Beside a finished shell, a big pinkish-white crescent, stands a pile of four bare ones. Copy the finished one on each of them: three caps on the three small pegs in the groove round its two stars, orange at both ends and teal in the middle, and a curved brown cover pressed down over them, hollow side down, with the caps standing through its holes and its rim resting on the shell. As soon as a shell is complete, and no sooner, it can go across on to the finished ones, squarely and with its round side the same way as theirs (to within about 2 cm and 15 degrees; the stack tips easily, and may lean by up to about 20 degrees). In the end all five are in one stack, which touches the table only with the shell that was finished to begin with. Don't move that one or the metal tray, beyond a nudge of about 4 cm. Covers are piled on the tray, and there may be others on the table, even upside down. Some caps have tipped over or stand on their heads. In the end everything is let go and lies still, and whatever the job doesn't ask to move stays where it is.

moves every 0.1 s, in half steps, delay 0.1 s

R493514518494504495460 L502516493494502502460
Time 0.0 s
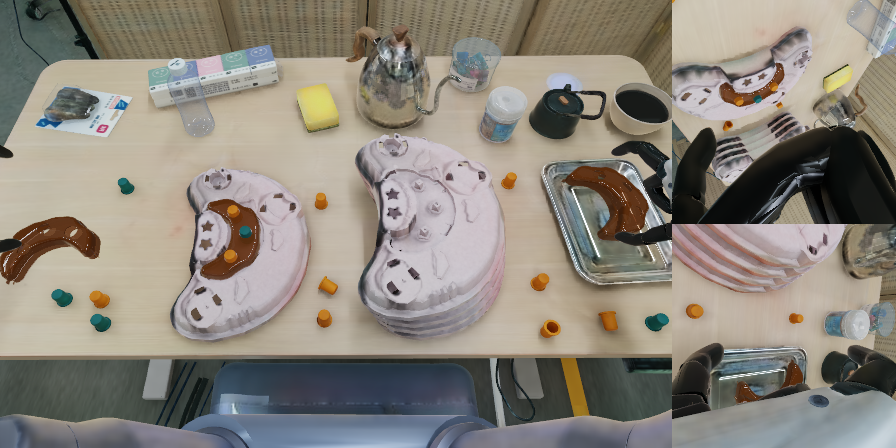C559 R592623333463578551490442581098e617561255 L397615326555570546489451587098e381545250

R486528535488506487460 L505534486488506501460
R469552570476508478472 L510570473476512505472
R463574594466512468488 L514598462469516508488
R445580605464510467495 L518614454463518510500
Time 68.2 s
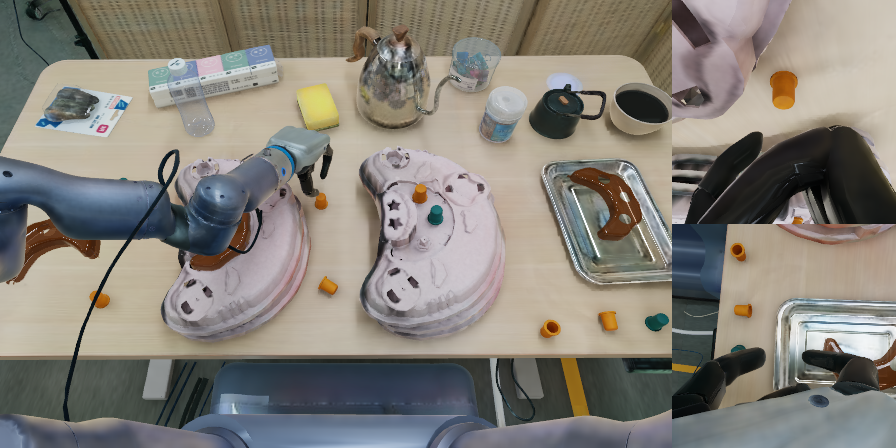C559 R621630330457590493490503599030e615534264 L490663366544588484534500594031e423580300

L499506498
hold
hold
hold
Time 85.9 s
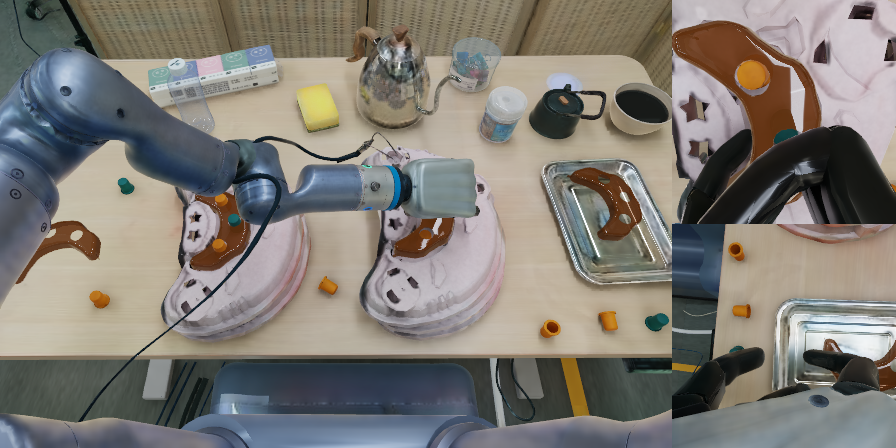C559 R618632330458590493490503599032e615534265 L536649344508599510600492497048e447563311

R390548539 L500500503502500499505
R366554544 L494482499496496501500
R363554543499502506500 L493462500497494502500
R362556542498502507500 L483456510487470499500
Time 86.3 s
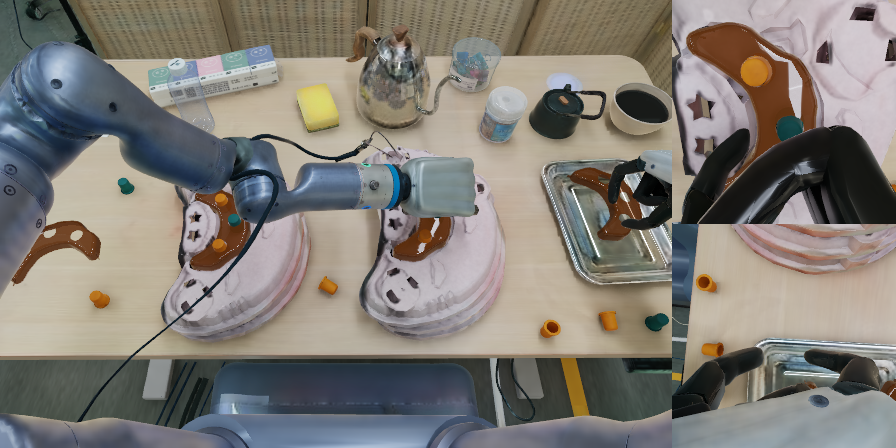C559 R598642339460591493489503599034e614539268 L535646344507599511600493498050e446560311

R412534522497502510500 L475476503482466503500
R415534523499500508500e489548528 L467488492467454502500e524440505
R451524518e491534519 L472488499476460505500
R429532515499500506500 L464498504471444501500
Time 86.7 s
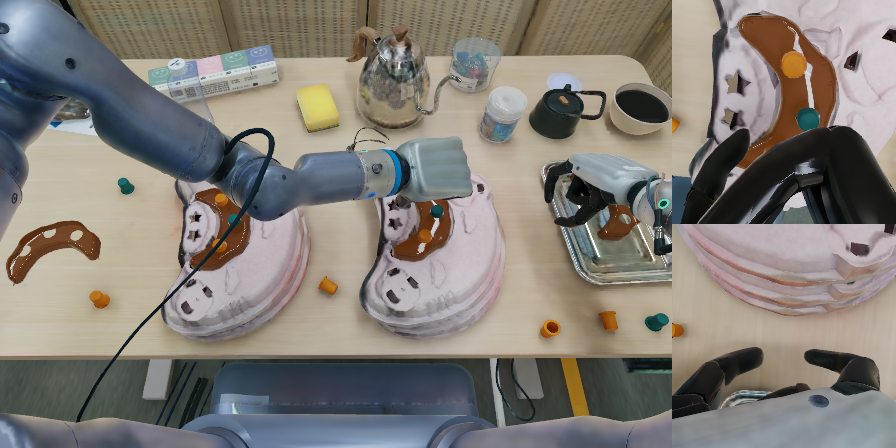C559 R580650344458590492489503599034e612549275 L530641344504600500597497522050e446552312

R435548516 L451512504462426498500
R436546507 L445516503460418492500
R462532503 L446512505462416488500
R490516503 L445514503465416483500
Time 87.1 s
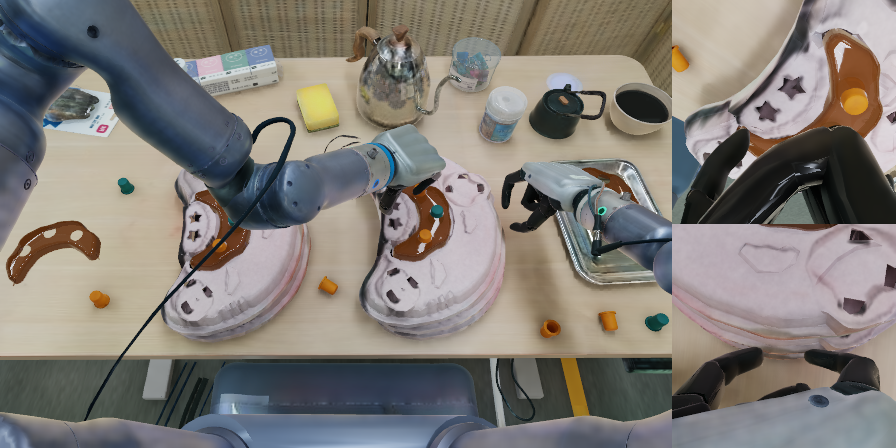C559 R568658346457590492489504599034e609557280 L521643345513596477573506568050e454544311

R494504499 L450512502469416478500
L452526498471418474500
L453536497474420472500
L472556499482436479500
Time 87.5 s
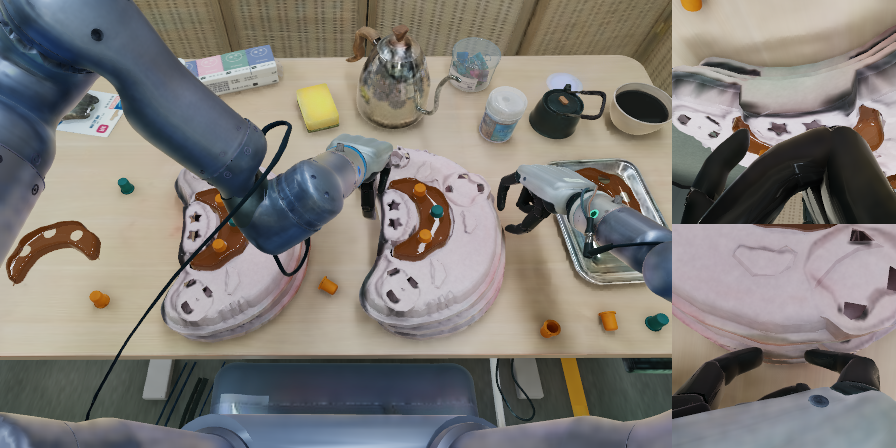C559 R567659347457590492489504599034e608559281 L511647345546585474524516596050e455547311

L491570502490454483500
L506558495494478492500
L508538497
L508516501
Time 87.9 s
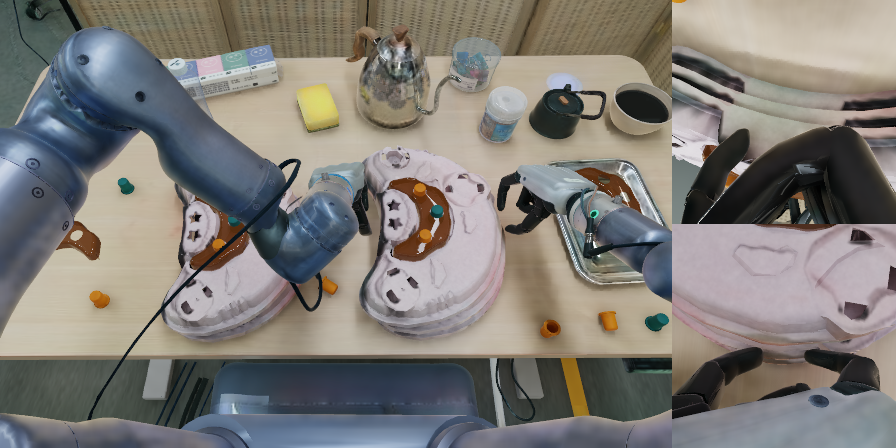C559 R567659346457590492489504599034e608559281 L509658346560578483499522598050e456559310

L506506495
hold
hold
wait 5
R493502500 L507500502502500499491
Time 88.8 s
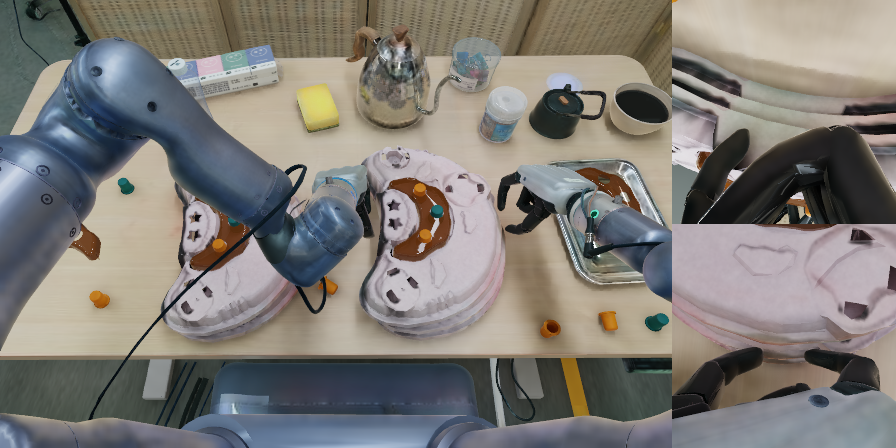C559 R567659346457590492489504599034e608559281 L510659345560578483499522598050e458560310

R486502501 L513498501502500499491
R476500501501498504500 L519496499
R472500499499496506500 L518494497499502496500
R469500495499496506500 L522492496500504493500
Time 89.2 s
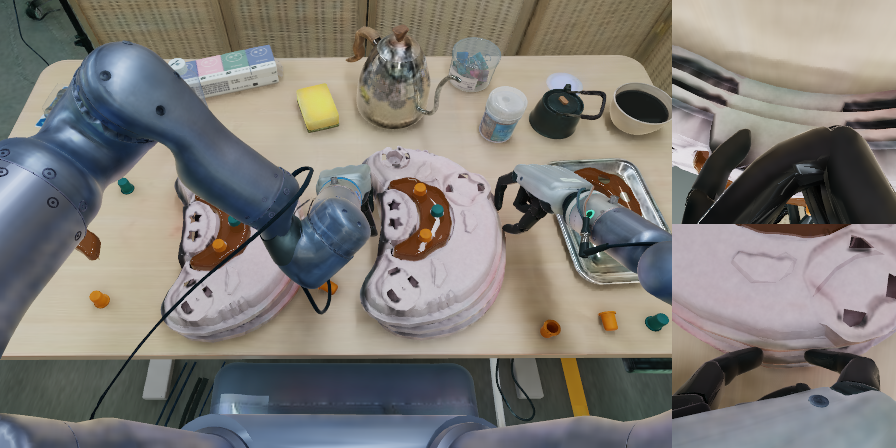C559 R566659347457590493489503599034e607559282 L511659346560578484499521598047e459561309

R461500494498494507500 L529490496500506493500
R461498494498494507500 L526492495500504493500
R462498493498494507500 L525490494500504493500
R461492491498494507500 L525484494500504493500
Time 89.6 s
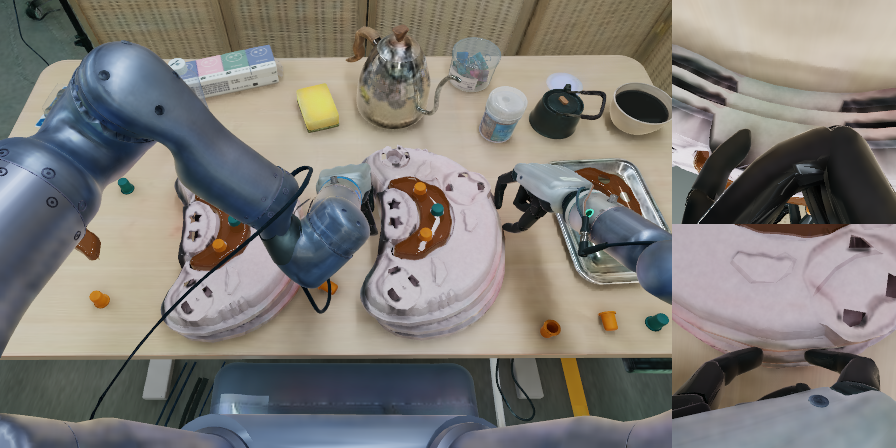C559 R566659347457590493489503599034e607559282 L511659346560578484499521598047e459560310

R461486491498494507500 L525480494500504493500
R461476491498494507500 L525470497500504493500
R460468492498494507500 L524462495500504493500
R460464492498494507500 L524458495498504494500
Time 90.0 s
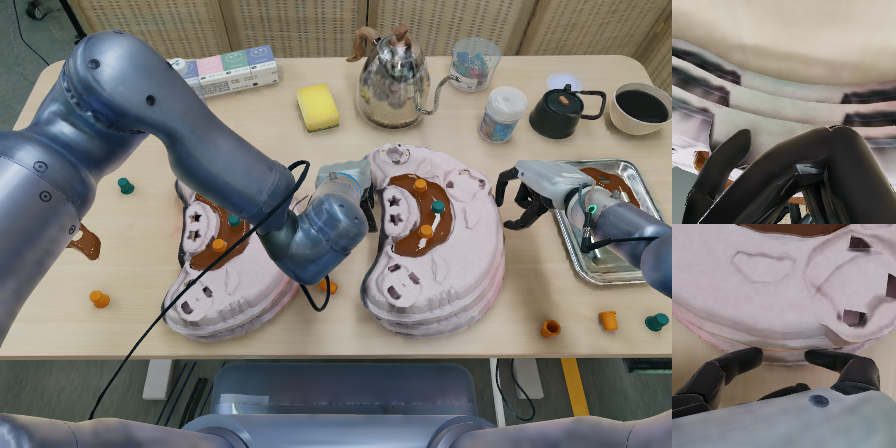C559 R566656347458590493489503599034e608556282 L511656346560578484500520598047e458558310

R460464492498494507500 L524458495498504494500
R461468494499494506500 L524462495500504493500
R461474494499494508500 L524468495500504493500
R462484493499494508500 L525480494498502494500
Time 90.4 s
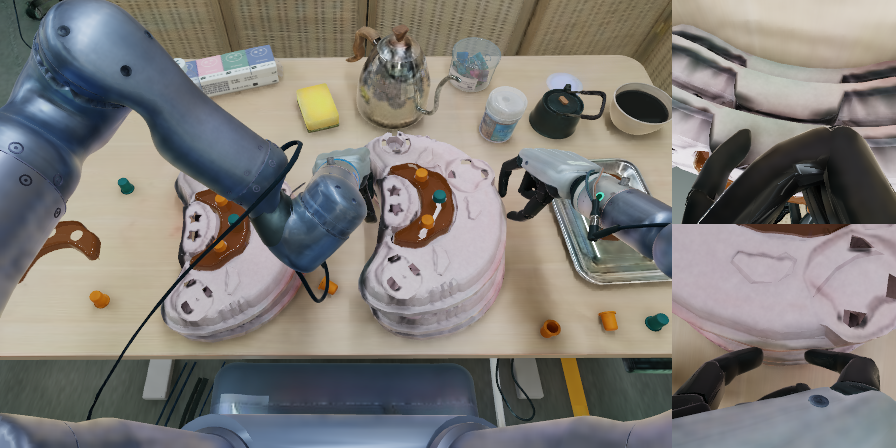C559 R565650347458590493490503599034e608551283 L510650346560578484500520598047e456553311

R462492493498494507500 L526488491497502492500
R463496490498494507500 L526492491498504491500
R463498490498494507500 L527492493500504493500
R464498492498494507500 L527492493500504493500
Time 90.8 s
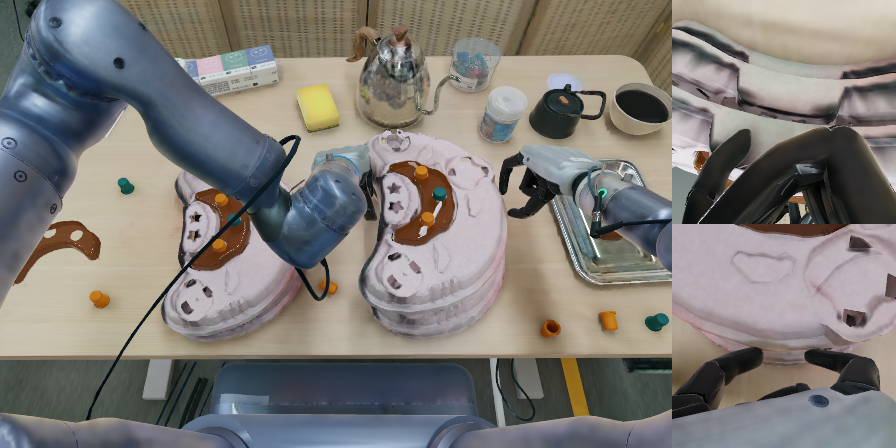C559 R565649348458590493490503599034e608550283 L510649346560578484499520598047e456552311

R463498490498494507500 L527492493500504493500
R463498490498494507500 L527492493500504493500
R464498492498494507500 L527492493498504494500
R454498492498492507500 L520492493498504494500
R447496492498492507500 L511490492500504493500
R424494491499492508500 L488490491500502493500
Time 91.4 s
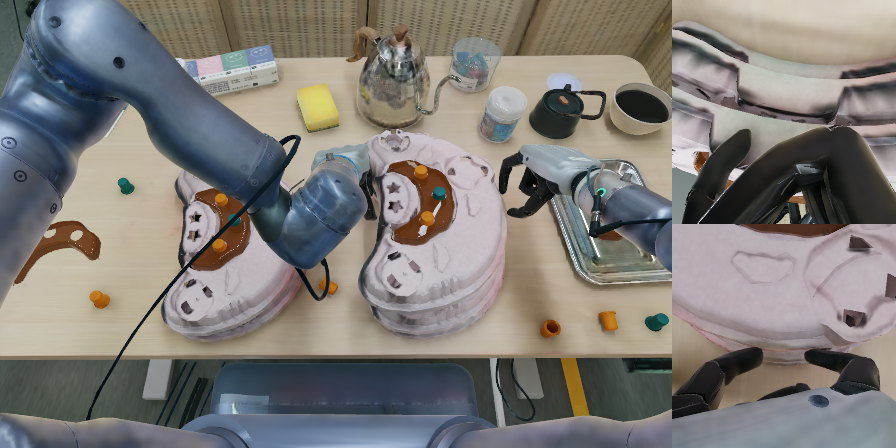C559 R565648348458590493490503599034e607550284 L510648346560578484499520598047e455552311

R407494491499492508500 L471486494501502494500
R384492491497490510500 L448484496
R371492490497490510500 L435484496501500494500
R361492490498488511500 L425484496
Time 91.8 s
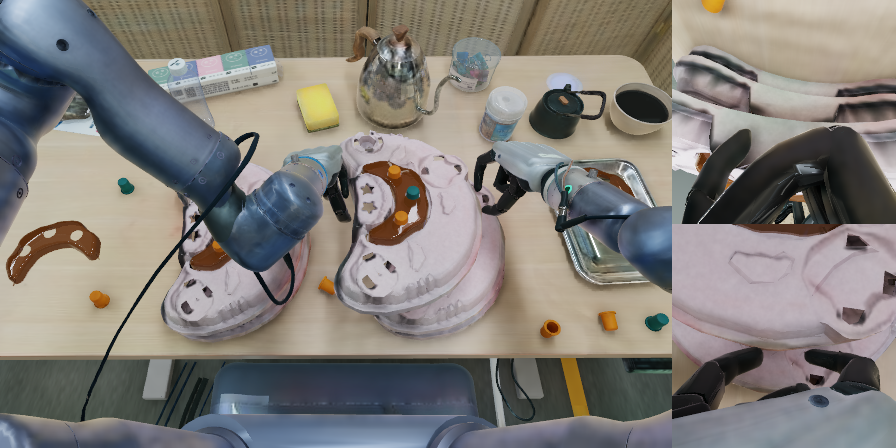C559 R553648348458591493488502599034e602552290 L498647345561578485498520598047e446550312

R360492489498488511500 L422484495502498496500
R358490490499488508500 L422486495
R359490487499490508500 L421488494502500496500
R359492487498490511500 L421490494502500496500
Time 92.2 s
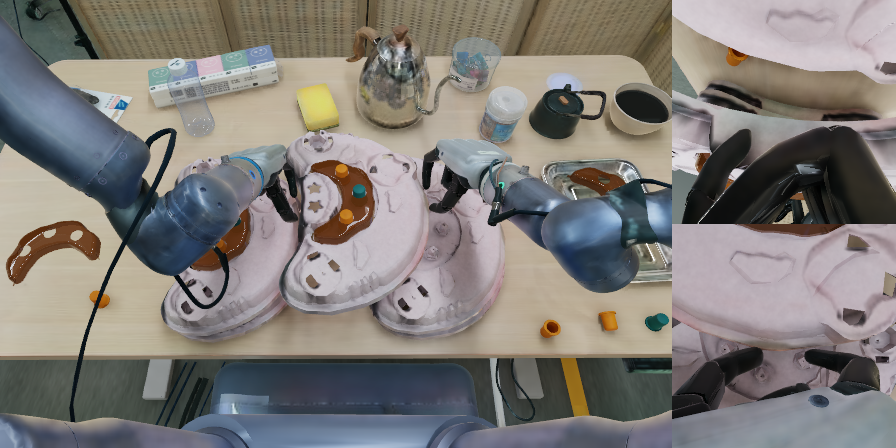C559 R532647349458590492485502599034e591557299 L477645344560579488495519598047e430546310

R361494486498488511500 L424492491499500496500
R361494490499488508500 L425492493501500494500
R363494489499488508500 L427494492501500494500
R363494489500488510500 L427496489499500496500
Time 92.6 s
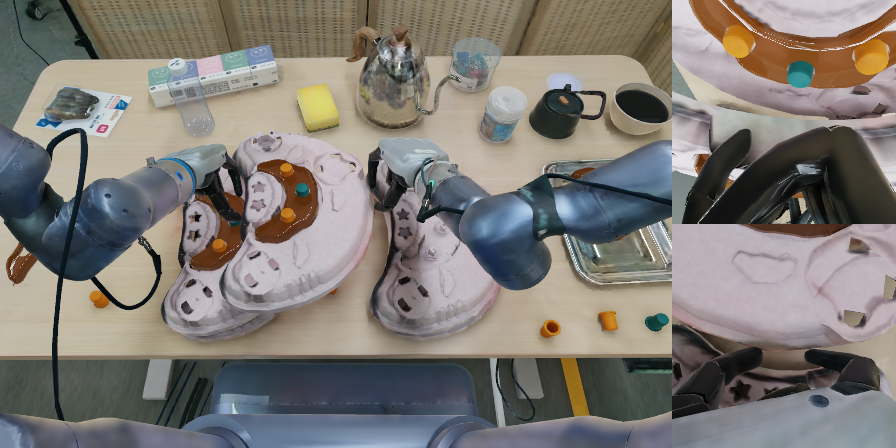C559 R511647350457590491482501598034e576562306 L456645344560580491491518598047e414542303

R365494488500488510500 L427496489499502496500
R368500485499490508500 L432500488499502496500
R372504485499490508500 L436506490500502497500
R394512484499490508500 L456514490
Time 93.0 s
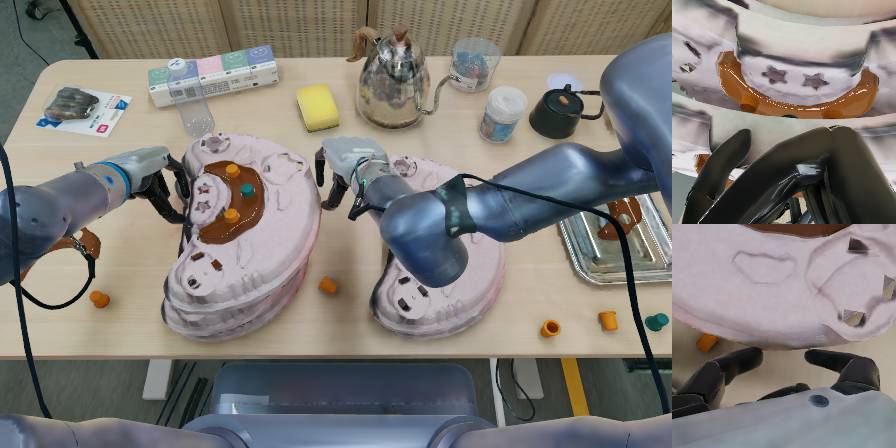C559 R491648351456589491479500598034e560566308 L436645343559580493487517598047e402539294

R410518482498490507500 L473520490499504496500
R436518480496490505500 L498520491498504494500
R453514477498492507500 L515518494498504494500
R466508480498492507500 L528510494500504493500
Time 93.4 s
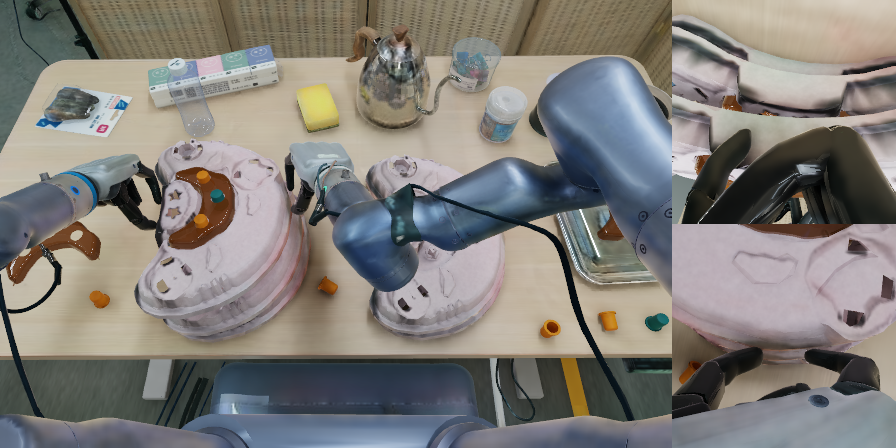C559 R481651351455589491478499598034e551570307 L427648343558581495486516598047e397541290

R467502479498492507500 L530504493500504493500
R469496481496492508500 L531500495500504493500
R470496480495494506500 L531500495497504492500
R470496480496494505500 L531500495497506492500
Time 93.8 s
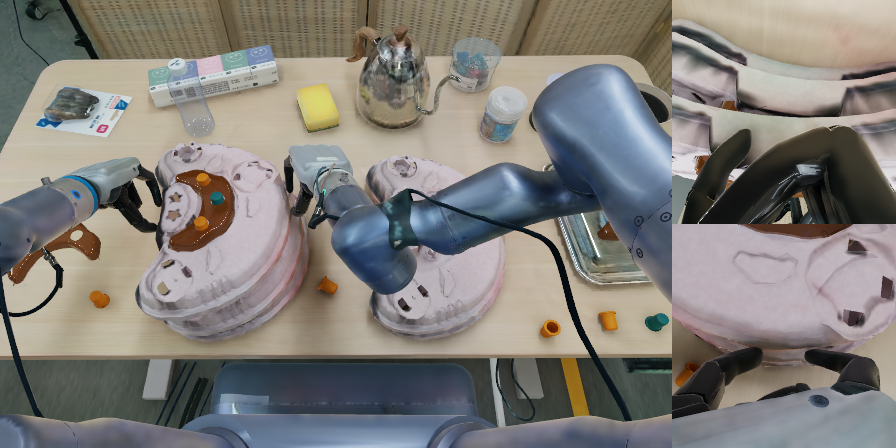C559 R480652351455589491478499597034e551571307 L426650342559581495486516598047e397542289

R469496481498492507500 L529498496498506494500
R467494479498492507500 L528496497501504494500
R467496479498492507500 L528496497501504494500
R469496478498492507500 L529498496498504494500
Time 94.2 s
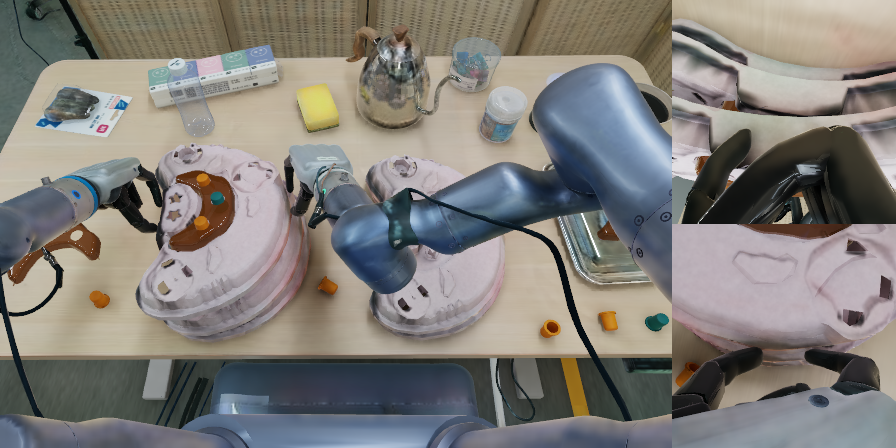C559 R480652351455589491478499597034e551571307 L426650342559581495486516598047e397542289

R469496478498494507500 L529500496498504494500
R469496478495494506500 L529498496498506494500
R469496478495492506500 L529498496498506494500
R467496479498492507500 L529498496498504494500
